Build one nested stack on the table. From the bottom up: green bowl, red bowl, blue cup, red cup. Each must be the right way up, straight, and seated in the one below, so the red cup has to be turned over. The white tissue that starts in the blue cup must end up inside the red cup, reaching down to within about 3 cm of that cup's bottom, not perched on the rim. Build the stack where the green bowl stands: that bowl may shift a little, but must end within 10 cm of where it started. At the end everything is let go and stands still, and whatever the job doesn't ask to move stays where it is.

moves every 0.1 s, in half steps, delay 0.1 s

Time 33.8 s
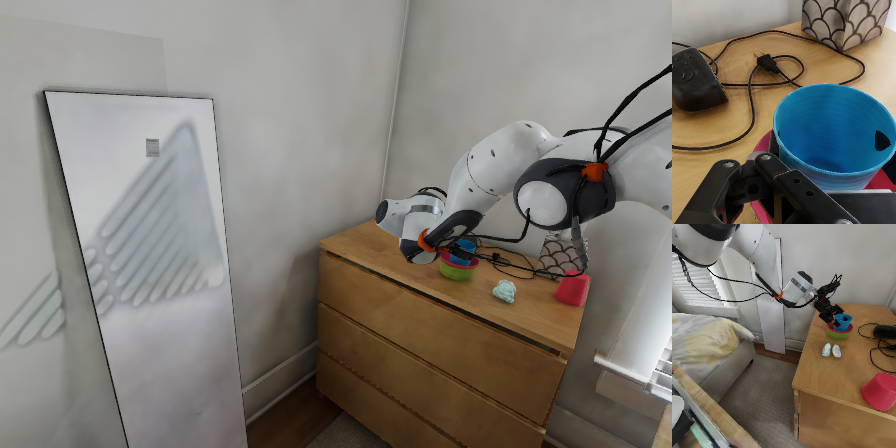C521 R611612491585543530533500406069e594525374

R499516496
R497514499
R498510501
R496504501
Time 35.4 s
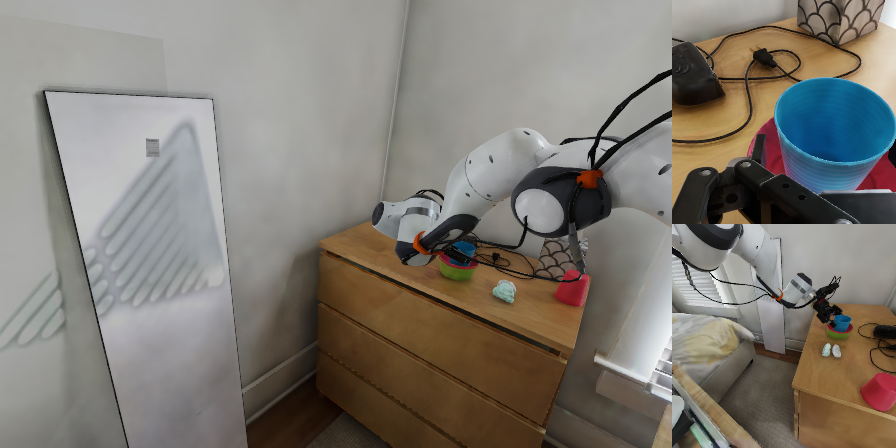C521 R609613490586543528531500405089e594527374

R511398464500516506500
R551424452498526513500
R607460437498538518500
R647486431497546520500
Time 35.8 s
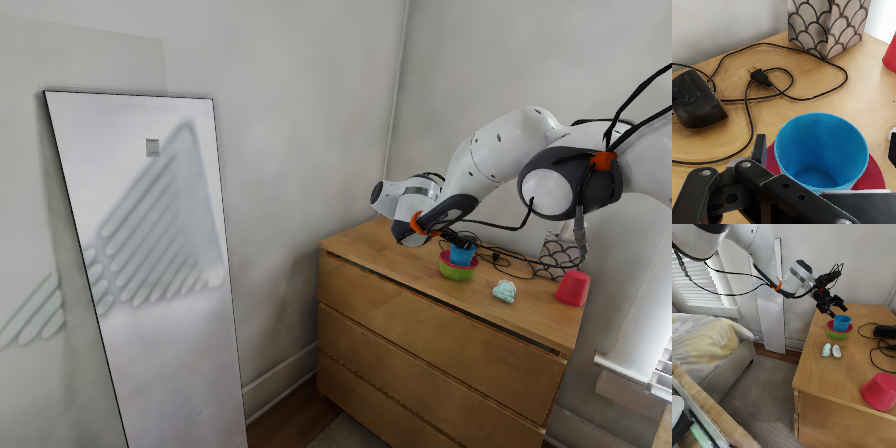C521 R609602488585547522524502403089e595520374

R671500425498554520500
R676504421500560519500
R671504418500562513500
R664504417501562508500
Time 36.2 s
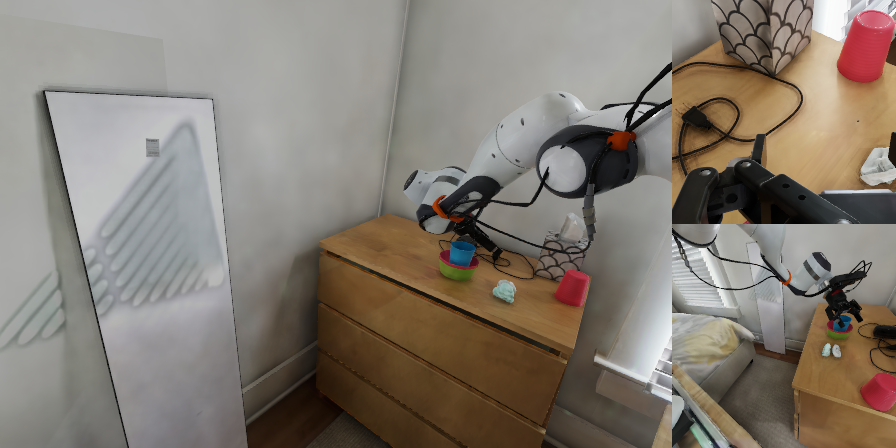C521 R634604481583556499498501400089e605514377

R656516419501562502500
R653530423499562498500
R632528434500554494500
R612522450499546490500
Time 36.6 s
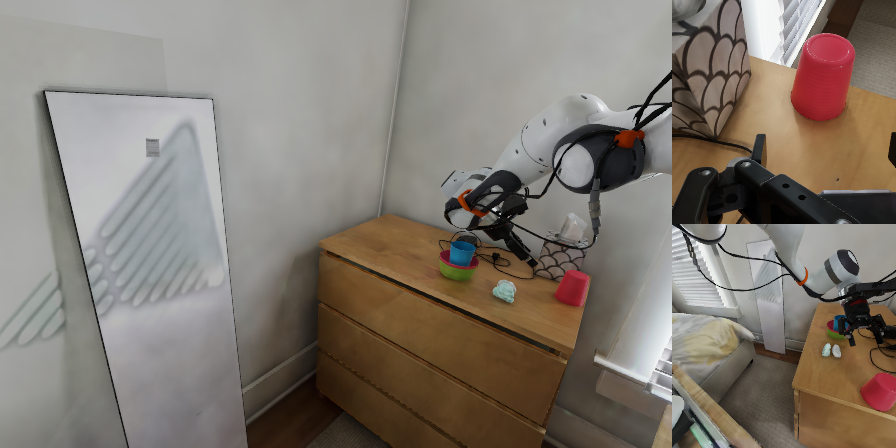C521 R658608470576559472467498406089e615514382

R570508471500530489500
R538496487502520489500
R511488496503510490500
R500482500503506490500
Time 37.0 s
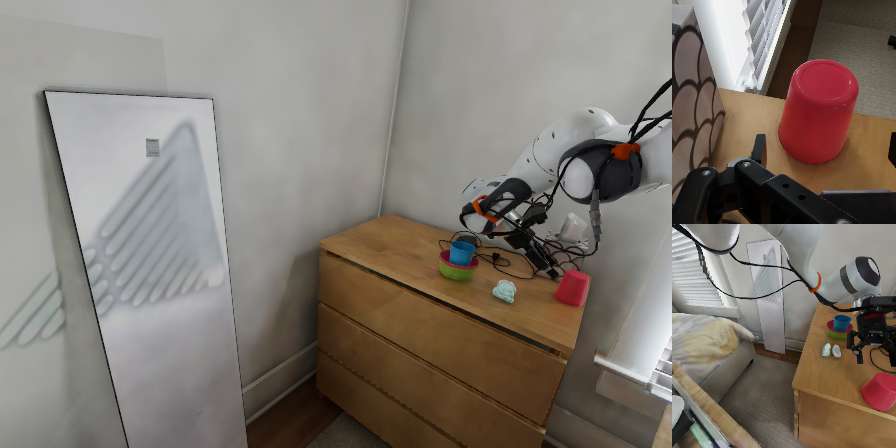C521 R670613465571558460454497412089e621519385

R500482500504506492500
R501482497503506490500
R503482497503504490500
R505482496503504490500
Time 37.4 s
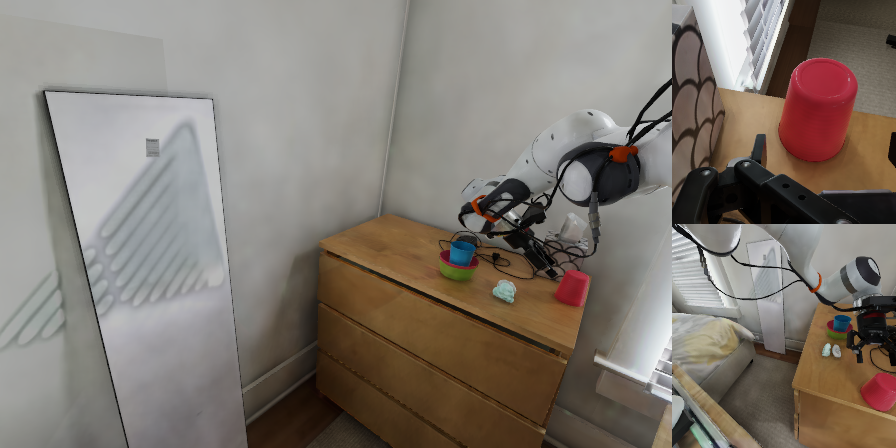C521 R670612465571558460453497412089e621520385

R504484499502502493500
R504488499502502495500
R502492499
hold
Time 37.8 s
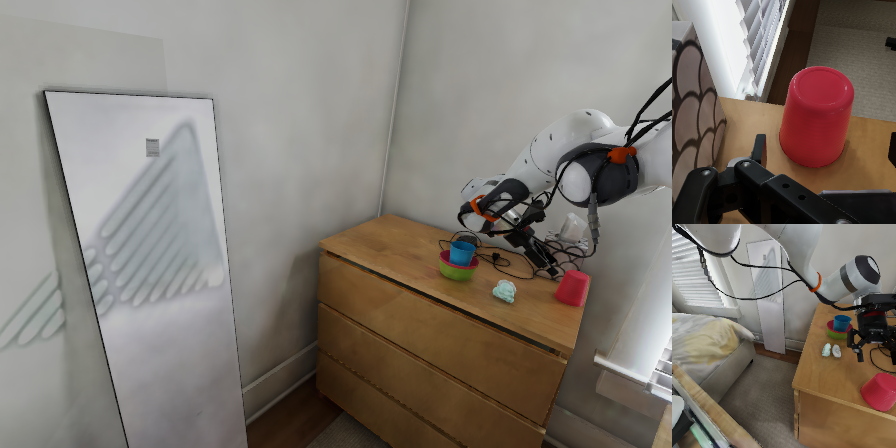C521 R670610465572556459451500413089e621520385

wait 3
R501504497
R503504497
R510510492
R517516488
R527524482
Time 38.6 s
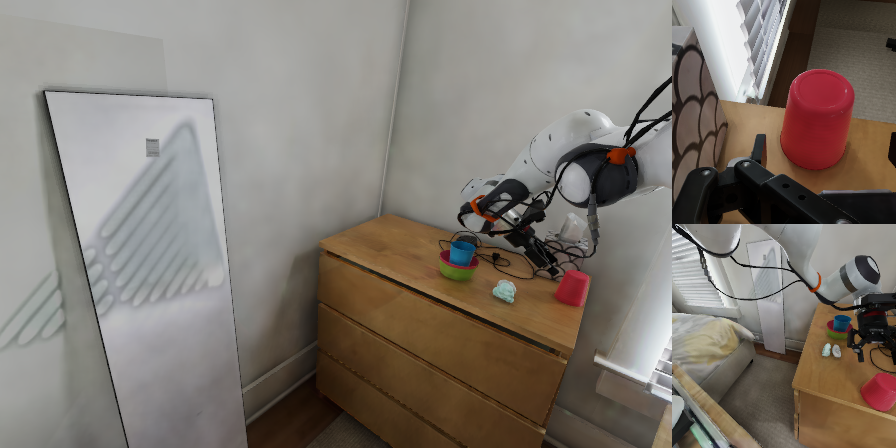C521 R671610465573555459451500413089e620520385

R537532478
R546540475
R554544472
R550540474
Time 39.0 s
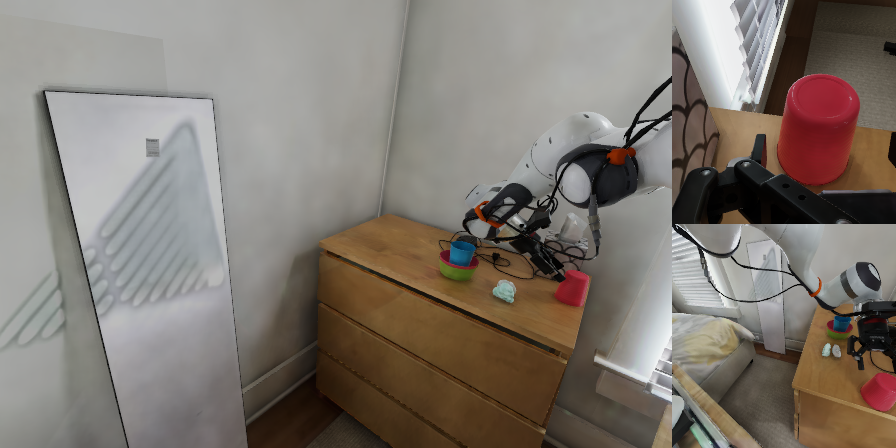C521 R675614462573554458450500413089e621520385

R544534476
R528520484
R518510490
R507502495501494504500
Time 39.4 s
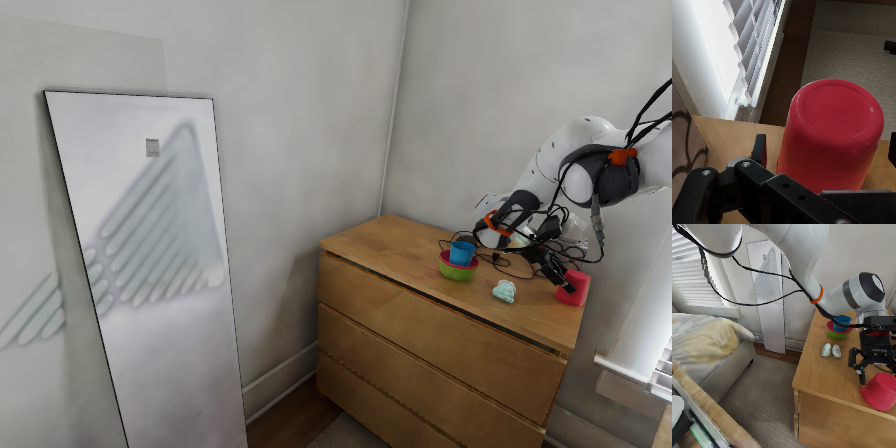C521 R682620458572554457449499414089e622520386

R504498499501494504500
R503496501503494503500
R503496501503494503500
R503496501503494503500
R502496499501494504500
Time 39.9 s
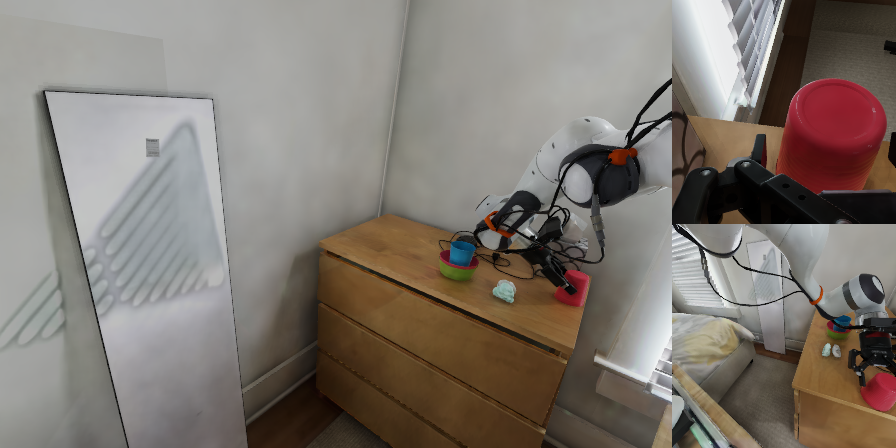C521 R682620458572554457449500414089e623519386

R501494497
R499496496
R499500496
hold
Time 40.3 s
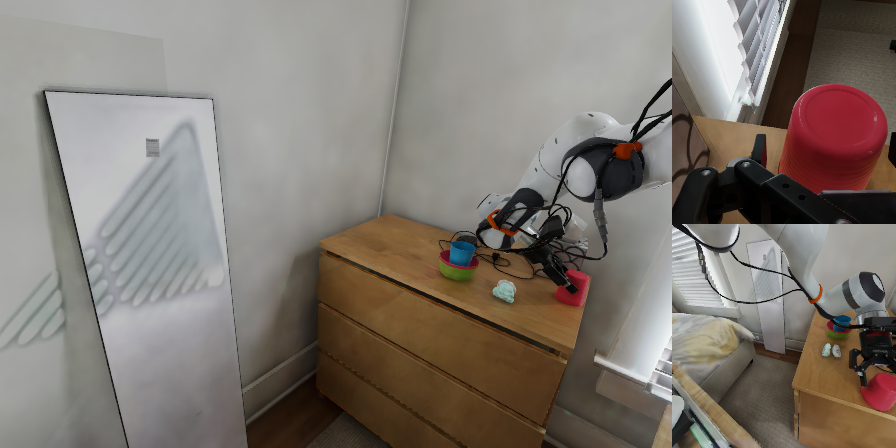C521 R682619458573555459451500413089e623517385

R502504499
R503504501
R503504501
hold
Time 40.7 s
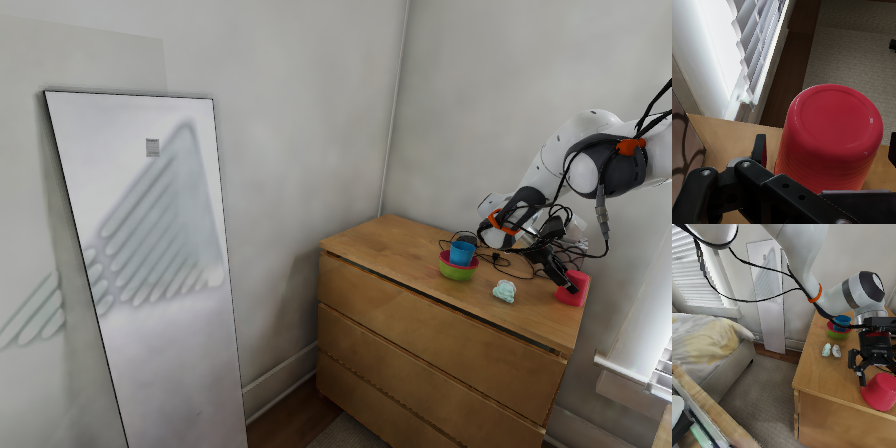C521 R682620457572556459452499413089e623516385

hold
hold
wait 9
R501500504501500497460
R501500504501500497460
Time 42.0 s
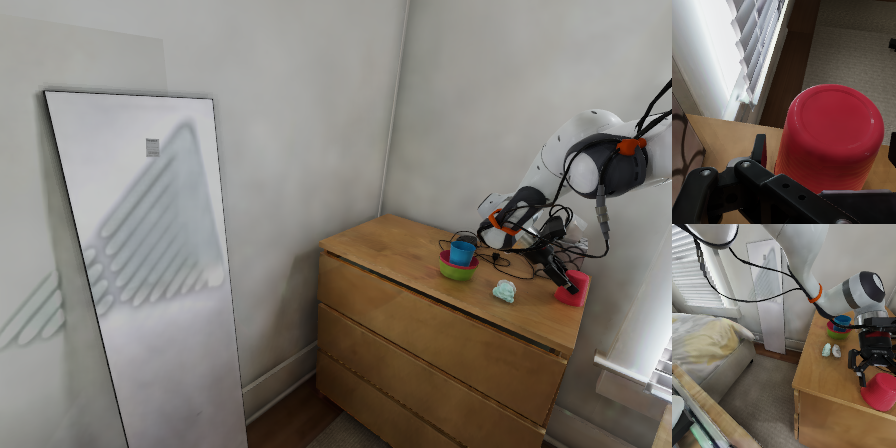C521 R682620457572556459451499413087e623516385

R501500504499500498460
R501500502499500498460
R501500502500500500460
R500500500500500500460
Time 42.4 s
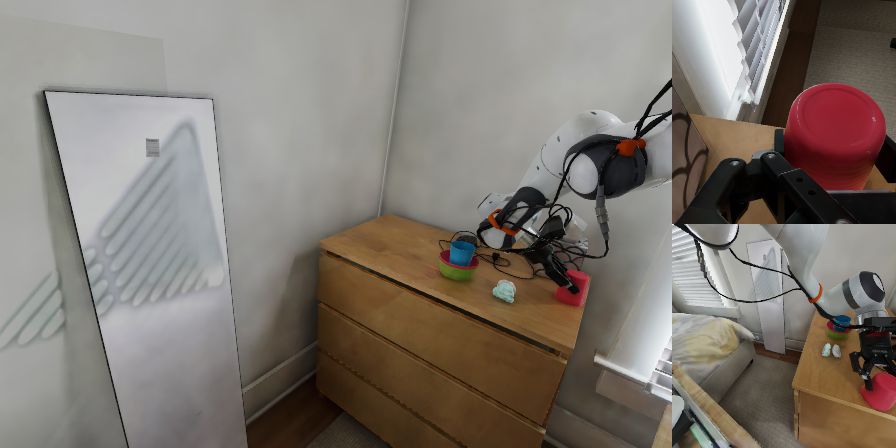C521 R682620458572556460451500413064e623516385

R500500500500500500460
R500500500500500500460
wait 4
R499494498
R499488498
R496468495507508495490
R491446493516514492490
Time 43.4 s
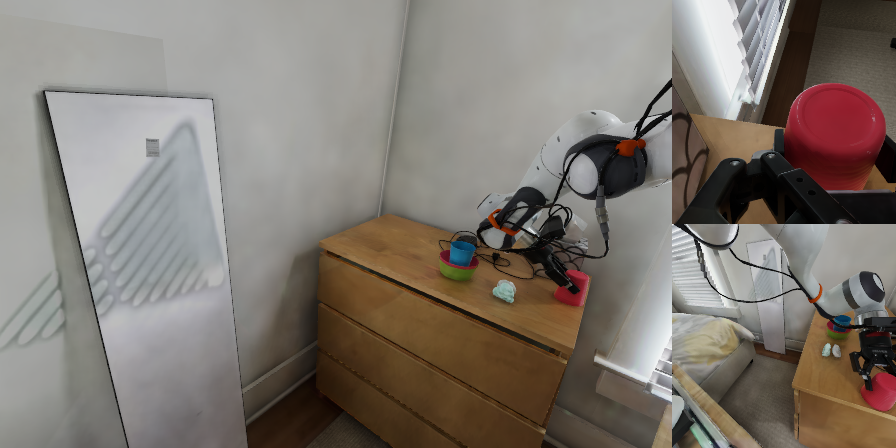C521 R682620458572556460451500413064e623516385

R477436483536534483490
R461434469553550477490
R445452454570568471490
R438474439580580468490
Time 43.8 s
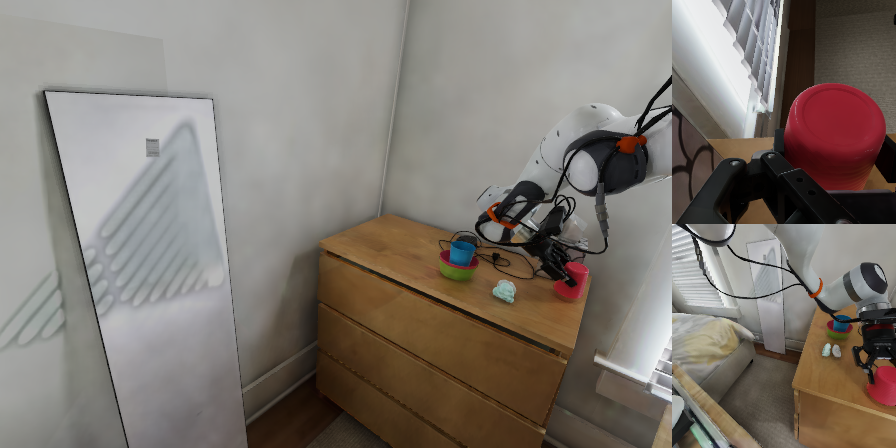C521 R680614460572557461440523423064e621514383

R435492430585590464490
R436500427588594460490
R439504430587596459490
R440506432586598457490
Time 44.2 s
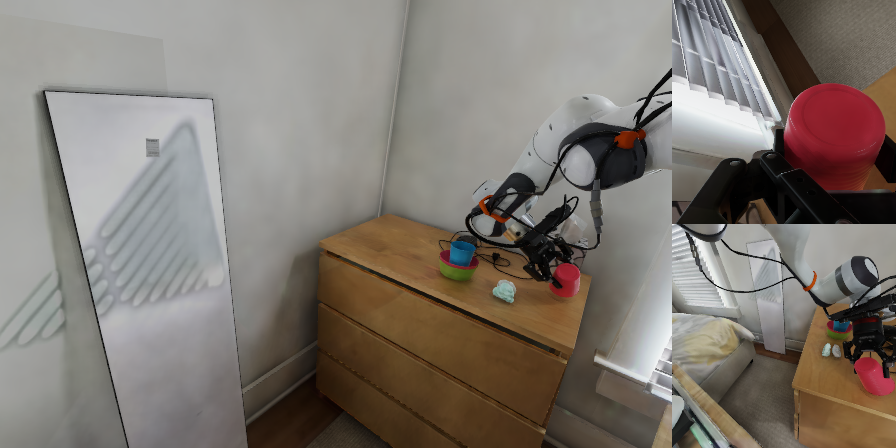C521 R671613454567561457426562472064e615511381

R441506436586600457490
R442506438585600457490
R443506440582602456490
R443508440581602454490
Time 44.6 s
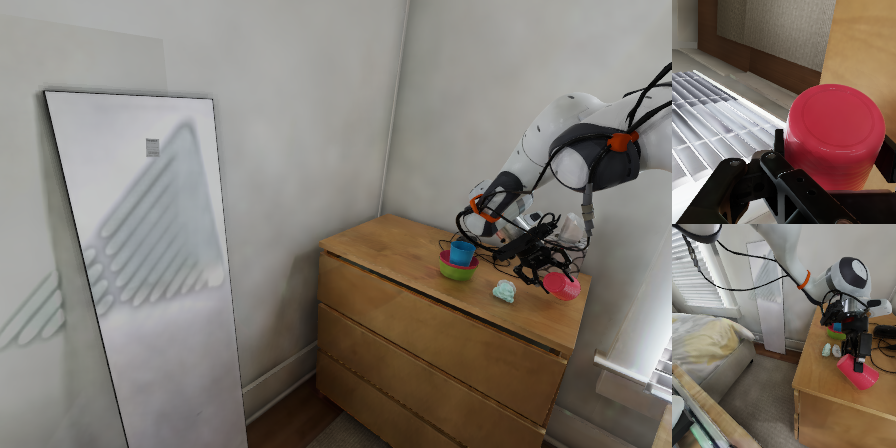C521 R663616448561565454447576537064e609509377

R441508440579604453490
R441510440577604454490
R441512440573606453490
R443514442570608452490
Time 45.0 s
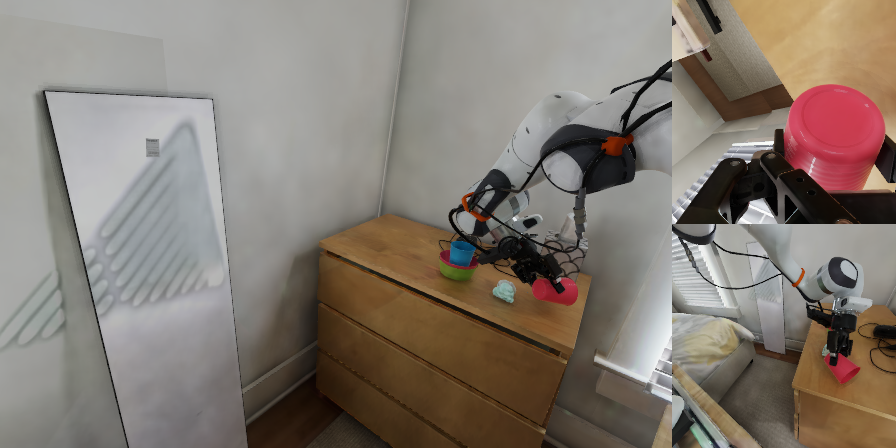C521 R654618443554569452498559581064e603508374

R448522442567608451490
R450528443563608450490
R459534449552594456490
R465534455542580464490
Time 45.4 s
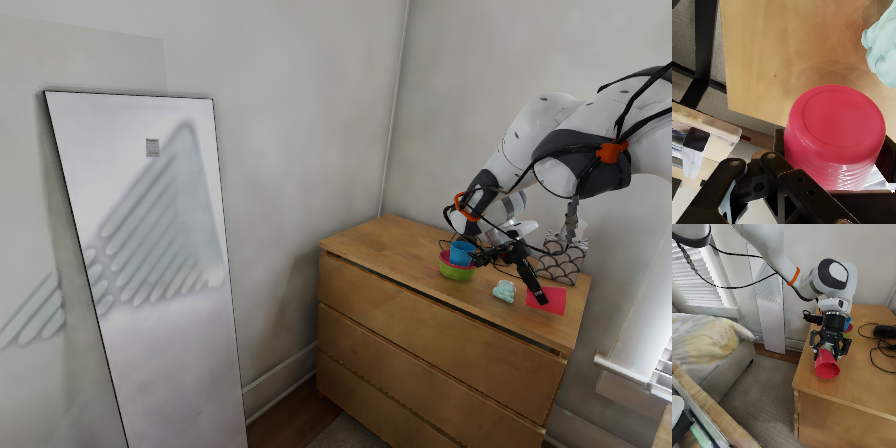C521 R645621437547573450554522582064e597509370

R479524465529556475490
R489514474519536487490
R495504480511522496490
R497502484507514502490
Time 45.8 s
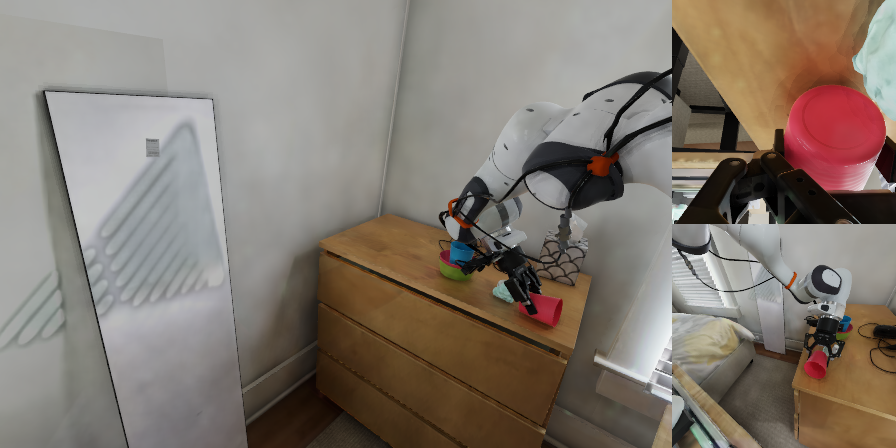C521 R642625434545573449575501566064e593511368

R499502485503510503490
R499502485504506505490
R497502484502506506490
R497502484502504506490
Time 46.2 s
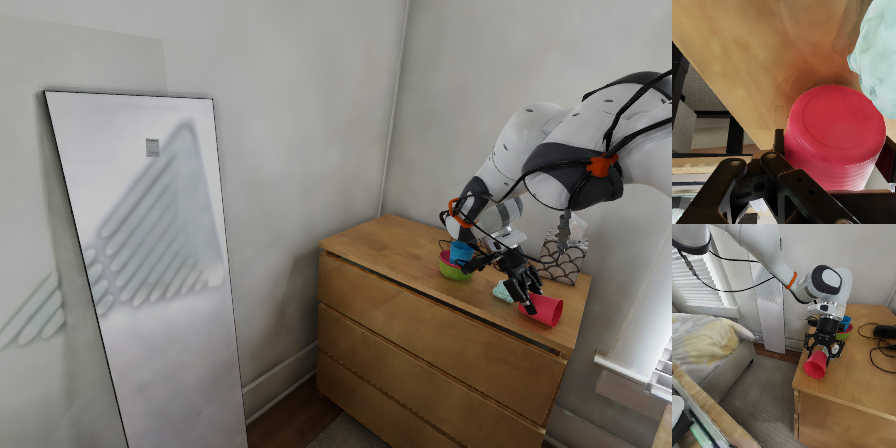C521 R642625434544574449577499564064e593511368

R497500486
R496500489
R495500491
R494500494
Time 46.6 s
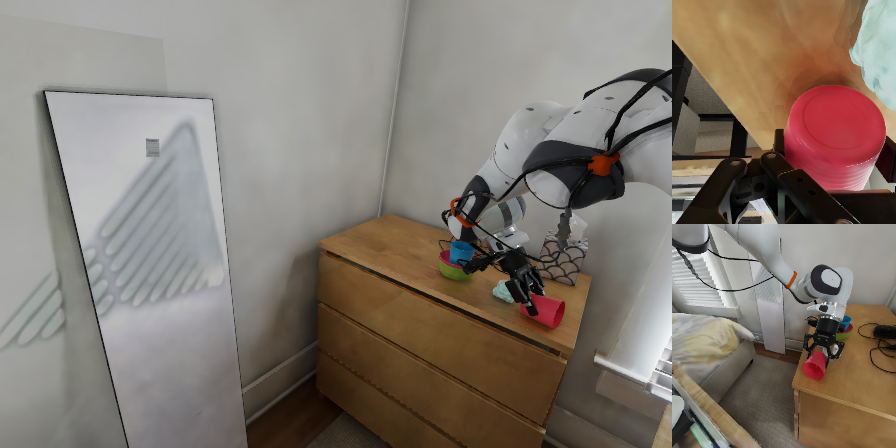C521 R642625432542575449578499563064e592511368

R495500498
R494500500
R494500502
R497500503
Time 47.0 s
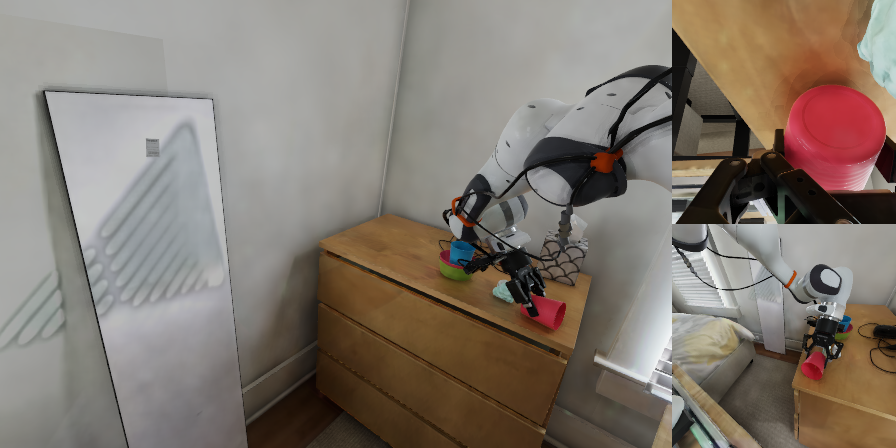C521 R642625432541575449578499562064e592510367

R497500503
hold
hold
hold
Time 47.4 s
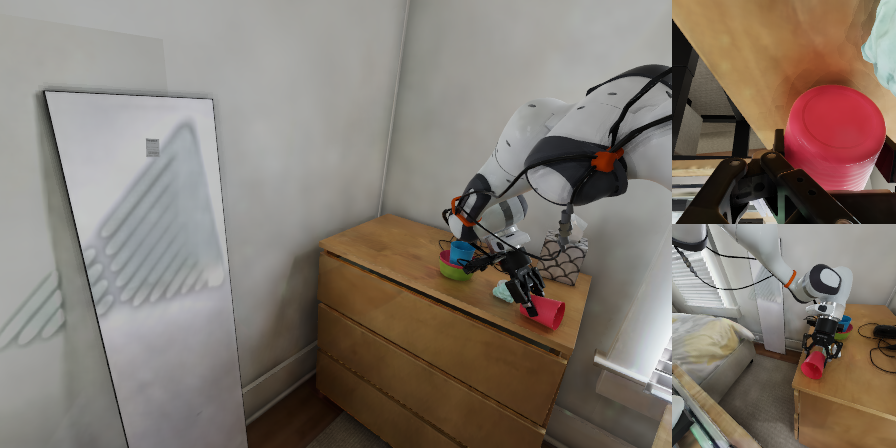C521 R641625432541575449578500563064e592509367

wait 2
R503500503499500498525
R503498503499500498525
R503496503499500498525
R503490503499500498518
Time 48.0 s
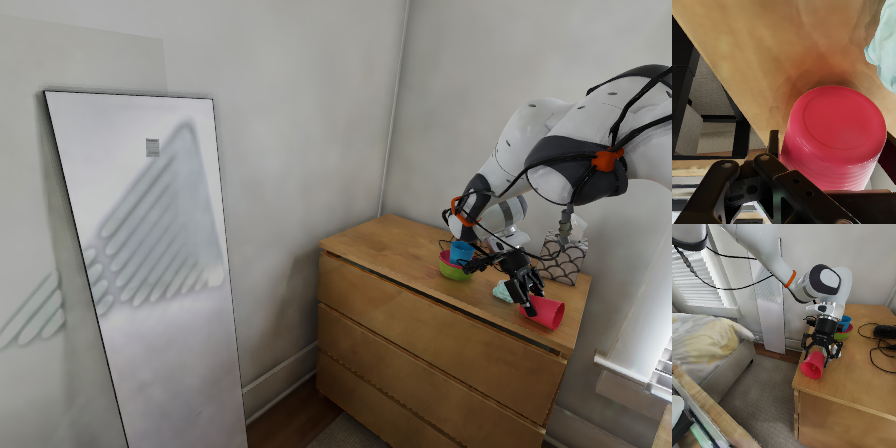C521 R641625431541575449578501563075e592509367

R506470504505500502509
R507450502508502506500
R513444495522502515500
R518442485535502526500
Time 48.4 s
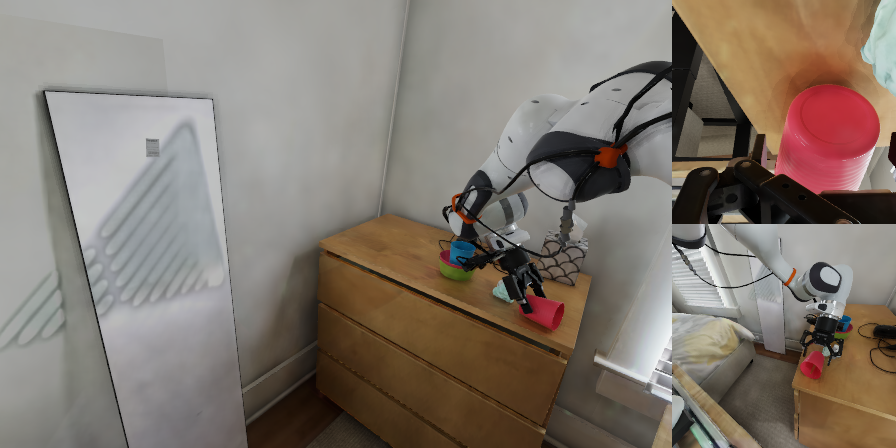C521 R641623433539578451578500563089e593506366

R520452467550502540500
R514462450561502553500
R511470437568502559500
R508474427570504565500
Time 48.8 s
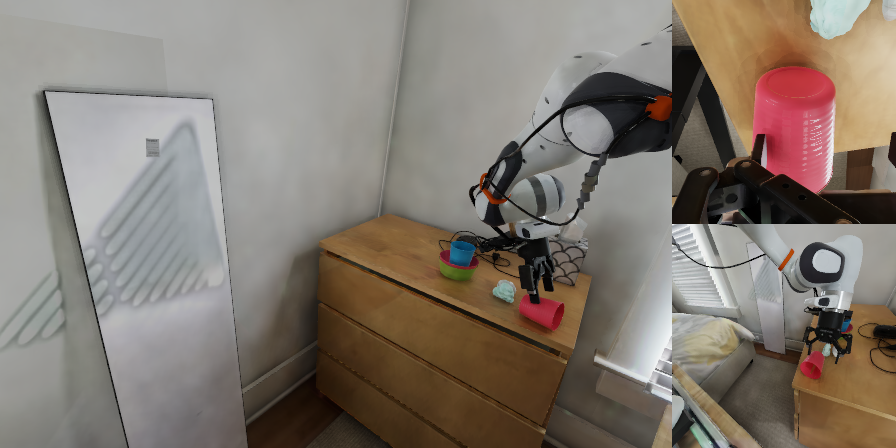C521 R645618436525593474577497564089e599490358

R507478423570504566500
R502480429565502564500
R503480444551502548500
R506482458542502540500
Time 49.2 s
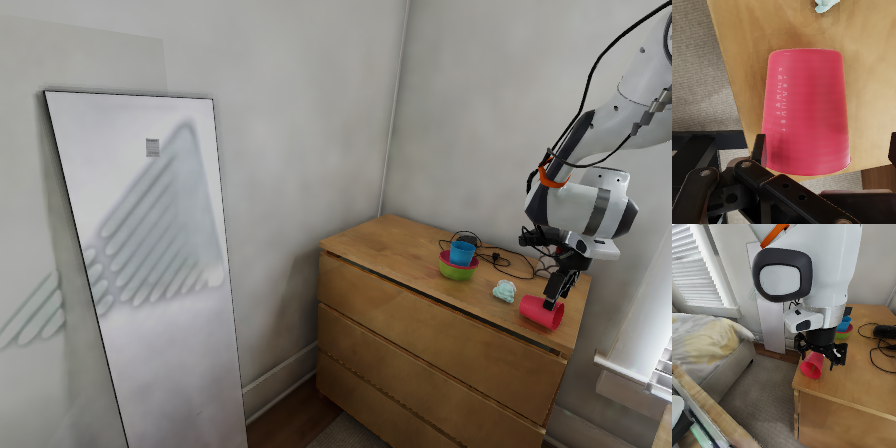C521 R646618429495600508578499562089e617472348

R507488472536502530500
R510504473536500530500
R515512478534500524500
R517512477535500526500
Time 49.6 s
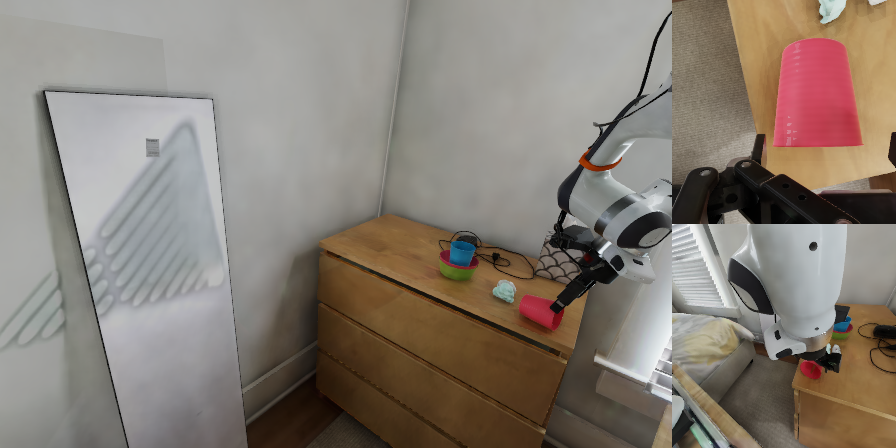C521 R646616425478593528579500562089e630467344

R516508479535500528500
R514502485528502524500
R513498489521502516500
R507498491512502509500
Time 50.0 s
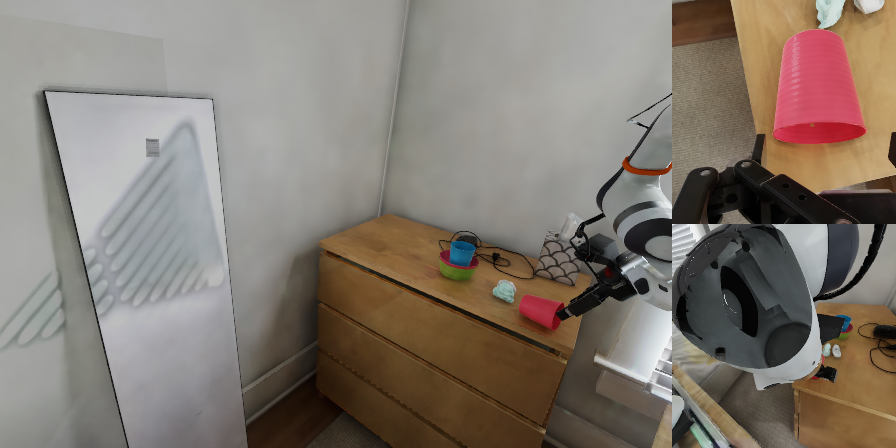C521 R648618423467585542578500562089e634467345

R502498493506502506500
R502500493
R505502490
R507502491
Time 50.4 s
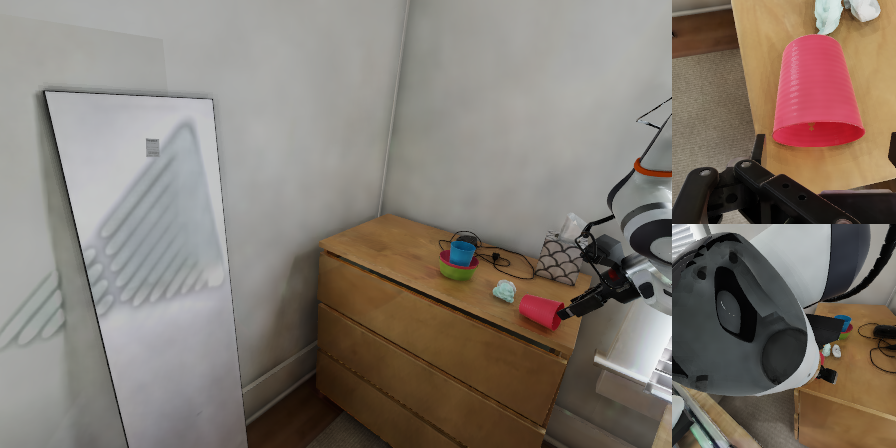C521 R648617423465582544578500562089e635467345

R508502493
R503500497
hold
R496500499
